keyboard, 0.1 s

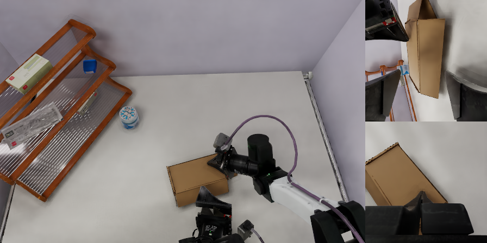R 101 848 290, -83 43 34, 39 2 92, 0. L 81 855 172, 23 42 88, 12 88 -45, 86. Camera 918, 1 89 46, 100 -1 0

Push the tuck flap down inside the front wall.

R> f1
